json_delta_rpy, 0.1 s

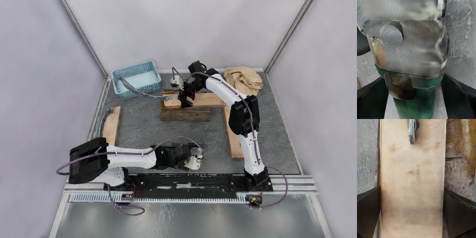R 425 21 118, 0 71 -70, 100 0 1, 80. L 146 37 32, 38 -41 -83, -87 13 -47, 69. Camera -113 13 855, 49 3 -87, 1 -100 -3

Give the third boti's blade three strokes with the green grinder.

{"right": {"grip": 0.46}, "left": {"position": {"x": 0.4, "y": -0.8, "z": 13.2}, "rotation": {"roll": -0.3, "pitch": -0.2, "yaw": -0.1}, "grip": 0.33}}
